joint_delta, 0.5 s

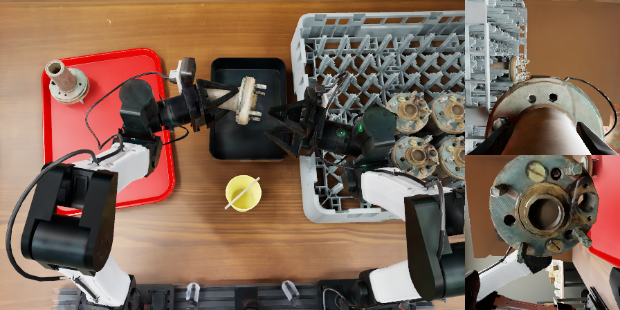R joints 6 96 32 63 -68 89, 324 -56 211, 27 96 -1, -2 0 -100, 95. L joints -9 106 46 56 63 -88, 383 22 209, 28 -96 -2, 4 -2 100, 46. Camera 42 30 909, 30 -1 -95, -3 -100 0

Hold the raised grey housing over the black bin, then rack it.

R528501499504531499501 L472499502498498500454
